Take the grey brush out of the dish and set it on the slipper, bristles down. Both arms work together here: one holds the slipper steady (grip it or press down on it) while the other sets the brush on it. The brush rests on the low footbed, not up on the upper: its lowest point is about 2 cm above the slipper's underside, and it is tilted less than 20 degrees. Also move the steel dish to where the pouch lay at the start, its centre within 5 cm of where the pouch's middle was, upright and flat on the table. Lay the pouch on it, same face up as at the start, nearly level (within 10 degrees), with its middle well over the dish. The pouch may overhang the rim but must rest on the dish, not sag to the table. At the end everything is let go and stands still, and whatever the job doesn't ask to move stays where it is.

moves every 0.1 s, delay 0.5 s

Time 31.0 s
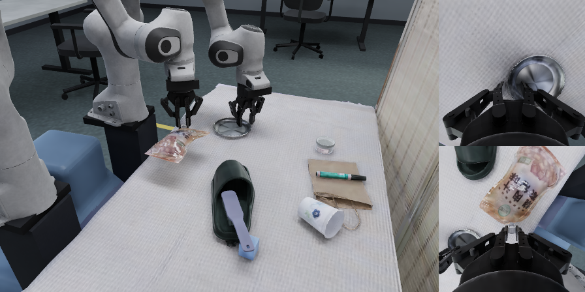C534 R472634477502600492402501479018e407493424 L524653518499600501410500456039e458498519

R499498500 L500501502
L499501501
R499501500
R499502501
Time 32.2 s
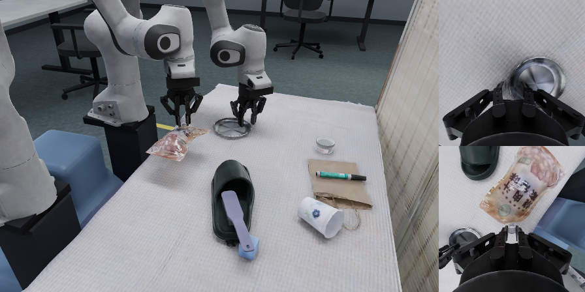C534 R472632477503600492403501476018e406492423 L525652517499600500410499457039e459499520

L499500500500500500476
L498501500501500500487
L497502501501500500489
L497499501498500506489
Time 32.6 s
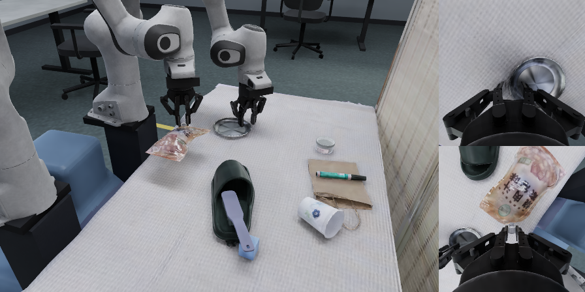C534 R472632477503600492403501476018e406492423 L525652517499600500410499457031e459499520

L497496501495500511489
L499492501491500520490
L502488501487500526490
L507485502485500529490
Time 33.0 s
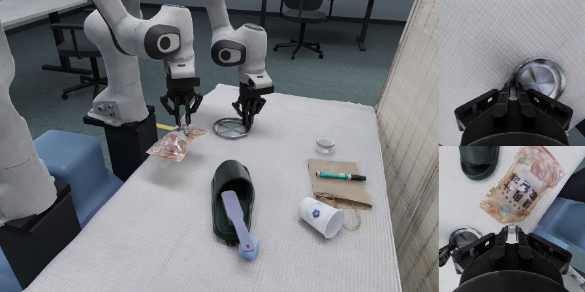C534 R472632477503600492403501476018e406492423 L525652517500600499410499457011e458498520

L512485503484500530492
L513488503485500530493
L514491502485500530495
L513496501487500525500
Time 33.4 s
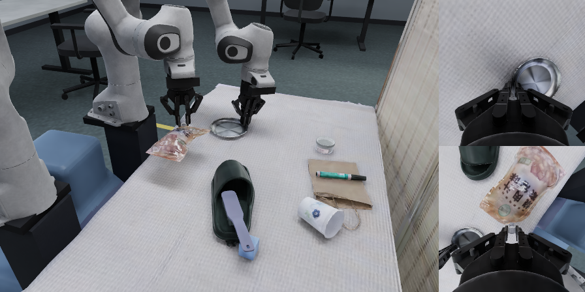C534 R472632477503600492403501476018e406492423 L522651516486599494411485457009e459499521

L513498501490500520500
L511500501494499512500
L509498501497499507496
L507495501498499503496
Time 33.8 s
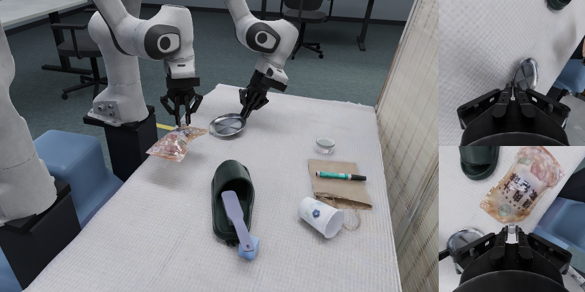C534 R472632477503600492403501476018e406492423 L522644517456587480421451462004e466503525

L505492502
L504491503
L504492504
L503493504
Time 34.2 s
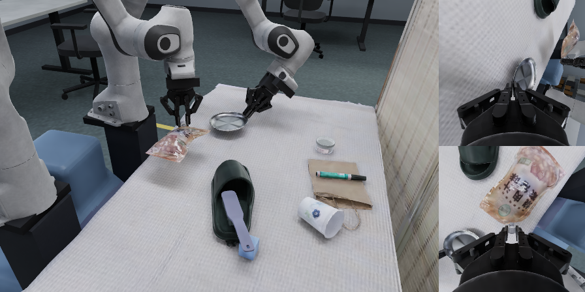C534 R472632477503600492403500476018e406492424 L523644517439574472433433468003e476513528

L502495504
L500497502
L499498500
L498499499
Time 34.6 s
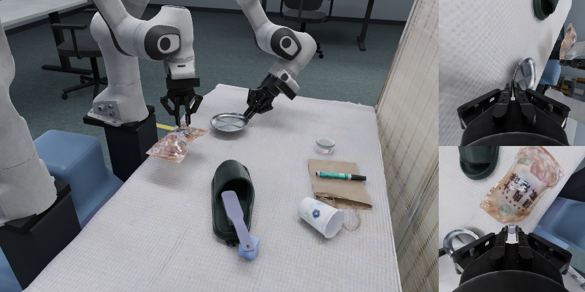C534 R472632477503600492403501476018e406492424 L524644516438573471434431469003e478515529

L498499499
hold
L499499501
L499499502
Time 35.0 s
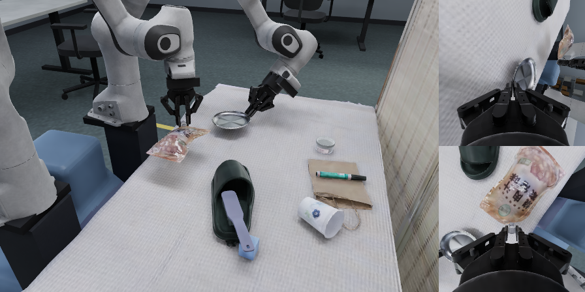C534 R472632477503600492403501476018e406492424 L525643517438573469434431469003e478515530

L499499502
L499499502
L499499502
L498499502
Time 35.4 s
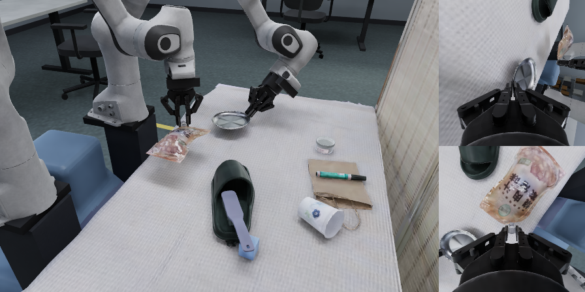C534 R472632478503600492403501476018e406492424 L525643517438573469434431469003e477515530

L498499502
L498500502
L498500502
L498500502
L498500501
L498500501
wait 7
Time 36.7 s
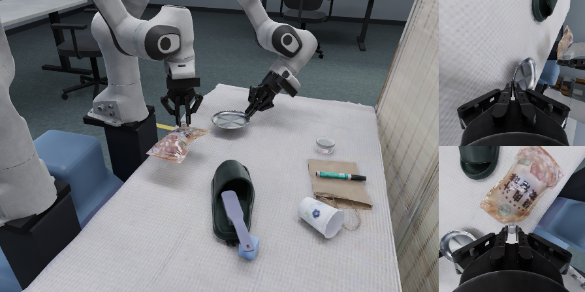C534 R472632478503600492403501476018e406492424 L525643517438573470435431469003e477514530

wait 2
L498501494500502500497
L496501488500503500497
L490501475500506500497
L486501463500508499497
L480501448500512499497
L477501438500514499497
L474502433501515498497
L473502431500516498497
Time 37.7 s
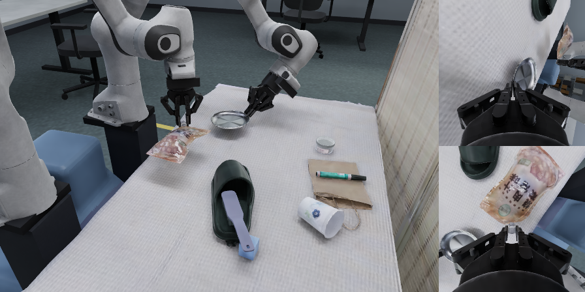C534 R472632478503600492403501476018e406492424 L524643516437572471434431470003e477514528

L474503433500516498497
L474502434500516498497
L477506439500512498497
L480510443499508498497
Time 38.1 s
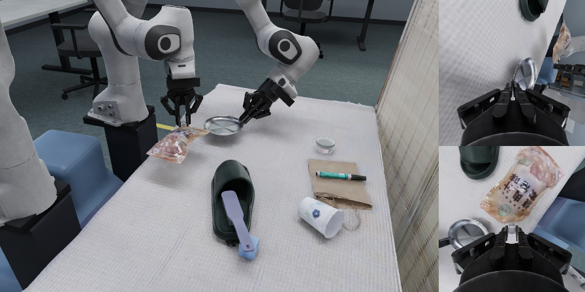C534 R472632478503600492403501476018e406492424 L518643501434572478432430477003e476513522

L486518457499504499497
L491524469
L498526482
L502527490498497500497
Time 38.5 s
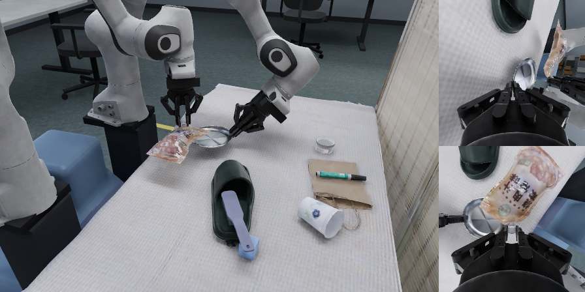C534 R472632478503600492403501476018e406492424 L509643480431572491429431489003e473512513

L504523493498497501497
L505518494498497501497
L506513494498497501497
L507510494497497500497
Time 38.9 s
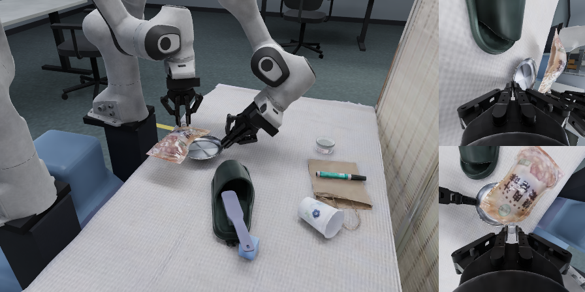C534 R472632478503600492403501476018e406492424 L504645467432573497427432494003e472512507

L507508495497497500514
L506506495497497500513
L504504495497498501515
L504502495497498501505
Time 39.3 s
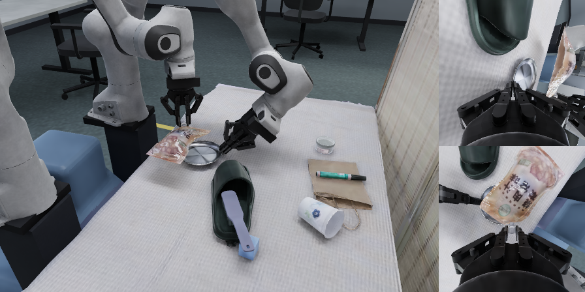C534 R472632477503600492403501476018e406492424 L503649467432573497427432493003e474514507

L508497495497498501500
L513493496497498501500
R504501502 L525482499497498501500
R507503505499500501490 L535471503497498501500
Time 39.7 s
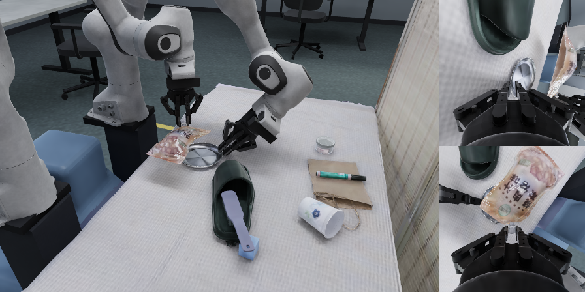C534 R472632477503600492403501476018e406492424 L503650467432573497427432493015e474514507

R516507511 L548464517498498501505
R523511516498499502490 L556462529498498500505
R531518522497499502490 L560465540498499500518
R537524524497498502490 L560469546497499501514
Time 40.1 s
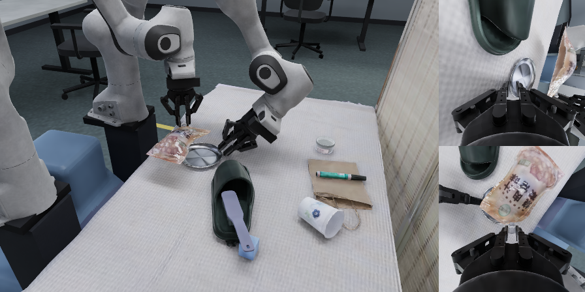C534 R472632477503600492403501476018e406492424 L504649467432574496427432493018e474514507

R534532522497499501490 L554474543496501501523
R528538518 L550480538496501502511
R518536512 L540489526496502502513
R511531507 L532497517496502502505
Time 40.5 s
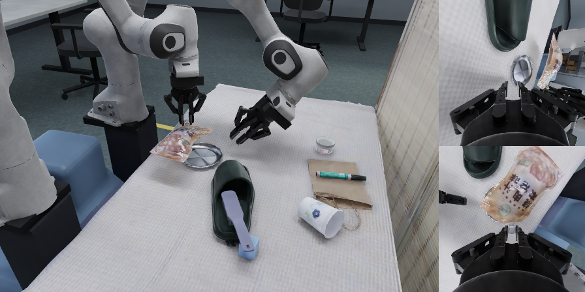C534 R476632480501600491403499476018e409494425 L515639472433574495427433491023e474513510

R507519505 L522505507496503502500
R506509504 L515509501496503502500
R505502503501501497490 L510510499496503502500
R505499503501501497490 L509510498496503502500
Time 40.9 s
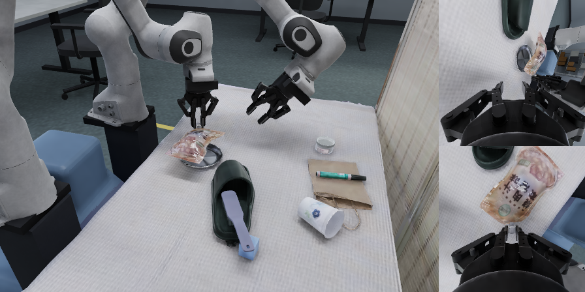C534 R484639485499599489403497474018e420500429 L529628486433574494426433489045e475513515

R504499502501501497490 L508508498496503502500
R503499502 L509507498497502501500
R502500501 L508505499
L506502499
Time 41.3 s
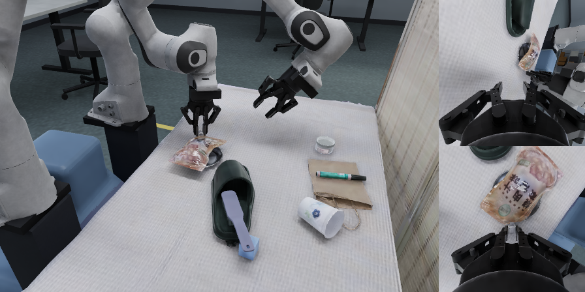C534 R485645486498599488404494474018e425505432 L533626490433574494426433489049e477515516

L503499500
R498501499 L501497500
R498501499 L499496500
R498501499 L498497500
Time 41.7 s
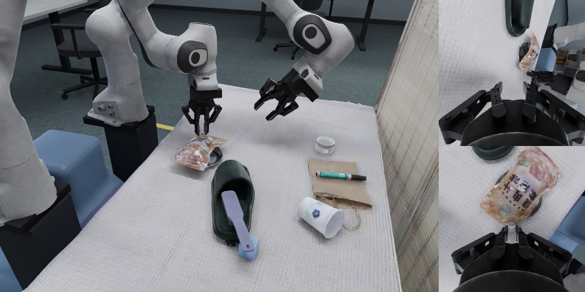C534 R486645487499599489403496475018e425505432 L534628490432573494427432492049e479518516

R498501499 L497498500
L497498500
L497498500
L498499501
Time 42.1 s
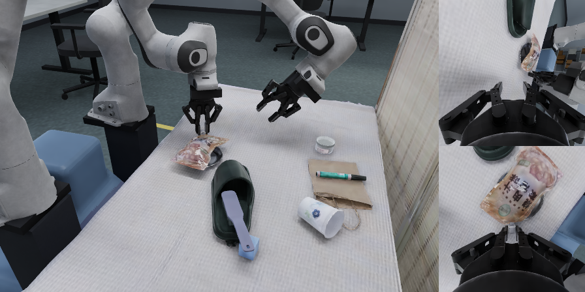C534 R487645487500599489403498475018e425505432 L536629489432573493427432493049e481520516

L498499501
L498499501
L498498501
L497499501
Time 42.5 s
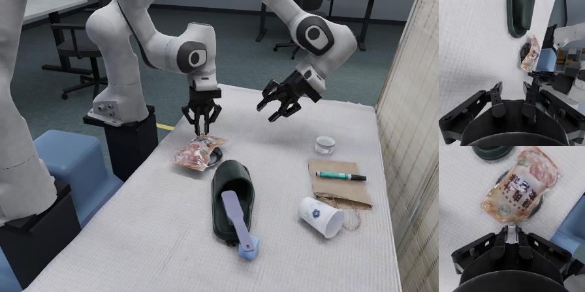C534 R486645487500599489403497475018e425505432 L536628489432573493427432493049e481519516

L497499501
L497500501
L498500500
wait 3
L502501500
L502501500
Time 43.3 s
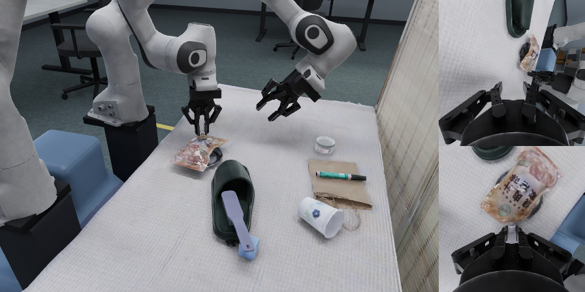C534 R486645487500599489403497475018e425505432 L535628489432573493427432493049e480519516

R498500502499500500490 L502501500
R496501505498500500490 L502501500
R497506504
R497511504
R498514502
R498516502
R499514503
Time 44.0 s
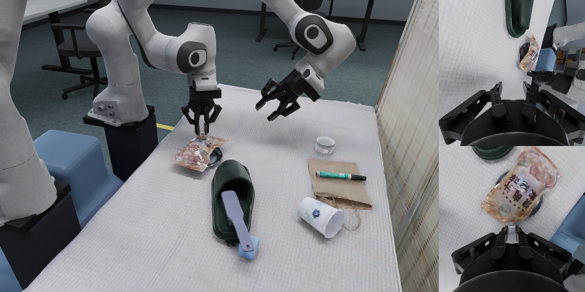C534 R486645487500599489403497475018e425505432 L535628490432573494427432493049e480519516

R501512504
R502508504
R503506504
R504505504499500500522
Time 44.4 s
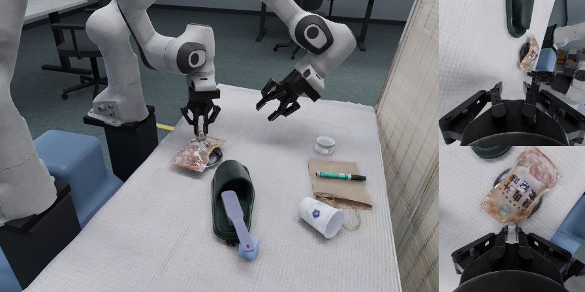C534 R485647487500599488403497475018e426505432 L535628490432573493427432493049e480519516

R504504504499500500522
R504504504499500500522
R503503504499500500514
R502496503
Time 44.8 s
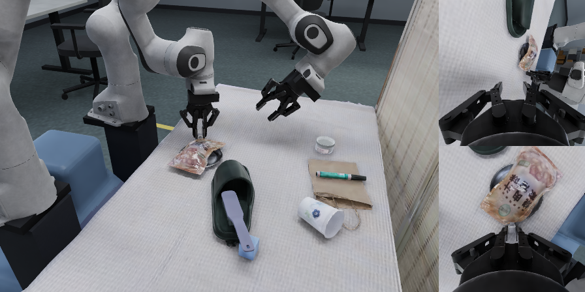C534 R484649487500599488403497475018e427506433 L535628490432573493427432493049e480519516

R501488503
R503472500500500501507
R504458496500500501507
R507451487500500502523
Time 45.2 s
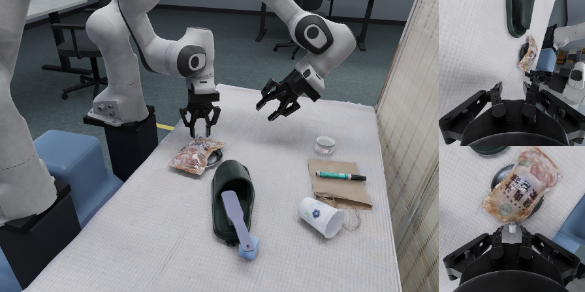C534 R485649488500599488403497475039e426506433 L535628490432573493427432493049e480519516

R509448478500500502517
R508456475501499503523
R506467476502499503511
R499481483502499504507
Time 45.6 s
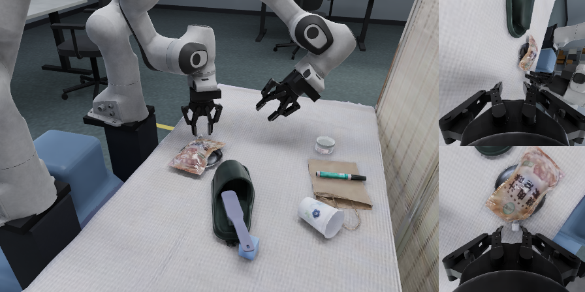C534 R487646489501599487403498475043e426506433 L535628489432573494427432493049e480519516

R492492490502499504500
R487497495502498505500
R486498497502498505500
R487498497502498504500
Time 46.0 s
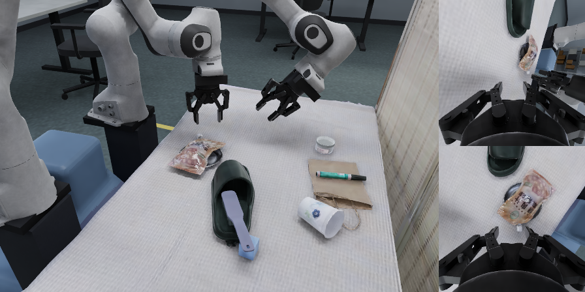C534 R492633485503599486403500476066e421501430 L535628490432573494427432493049e480519516

R489497497502498504500
R491497496502499503500
R494496496
R496496496
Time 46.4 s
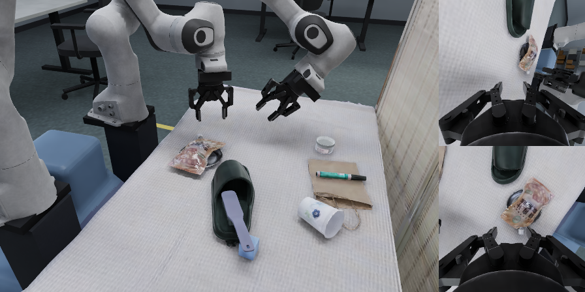C534 R494631482503599486403500477070e420500428 L535628490432573494427432493049e480519516

R498496498
R499498500
hold
R500501501
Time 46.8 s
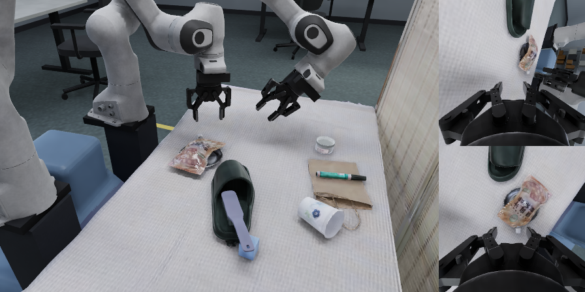C534 R492631482500599487403497475070e419499428 L535628490432573494427432493049e480519516

R501502501
R501502501
R501502501
R501502501
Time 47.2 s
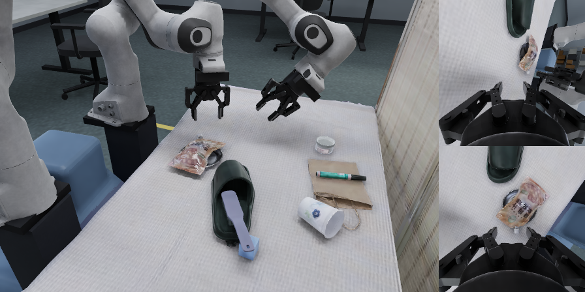C534 R491630481500599488403497475070e418498427 L535628490432573494427432493049e480519516

R501502501
R501502501
R501502501
R501502501
R501502501
R501502501
R501502501
R501502501
R501502501
R501501501
R502501501
R502500501
R502500501
R502500502
R502500502
R502500502
R502500501
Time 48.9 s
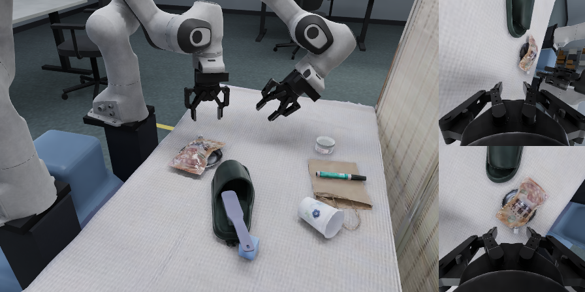C534 R491630481500599488403496475070e418498427 L535628490432573494427432493049e480519516

hold
hold
hold
hold
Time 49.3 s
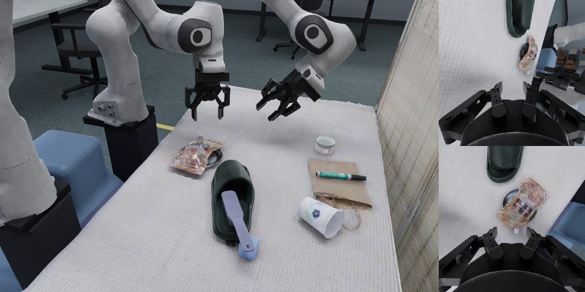C534 R491630481500599488403497475070e418498427 L535628490432573494427432493049e480519516

done
